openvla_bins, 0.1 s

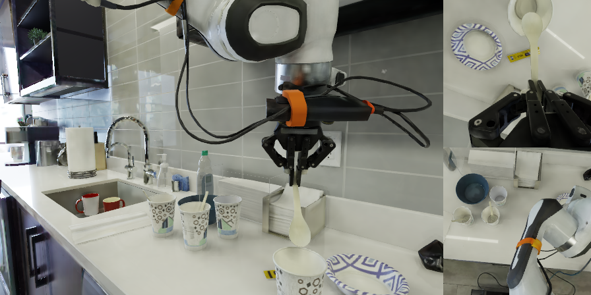R 142 61 482, 5 92 39, -99 -1 16, 9. Camera 345, -1 -100 -10

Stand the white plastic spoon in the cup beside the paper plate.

128 138 124 140 128 126 0
